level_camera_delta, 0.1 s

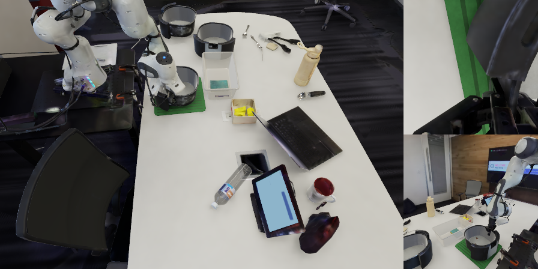R -155 1041 918, 2 99 16, 5 -16 99, 6. Camera 1120, 0 83 55, 100 0 0

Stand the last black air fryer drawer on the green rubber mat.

R494507503500498501494
